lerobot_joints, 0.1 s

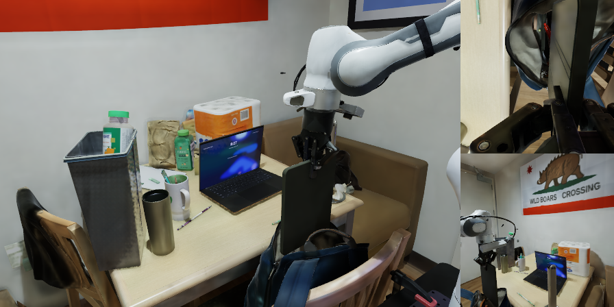R joints 61 -41 -63 -146 -37 121 -71, 416 -17 279, 2 9 -100, -100 -8 -3, 13. Camera -93 531 621, 80 -48 -36, -53 -85 -4
{"j1.pos": 60.7, "j2.pos": -41.0, "j3.pos": -62.9, "j4.pos": -145.8, "j5.pos": -37.3, "j6.pos": 120.6, "j7.pos": -71.4, "grip.pos": 15}

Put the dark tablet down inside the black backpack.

{"j1.pos": 64.5, "j2.pos": -36.0, "j3.pos": -70.9, "j4.pos": -149.2, "j5.pos": -40.4, "j6.pos": 130.2, "j7.pos": -70.6, "grip.pos": 0}
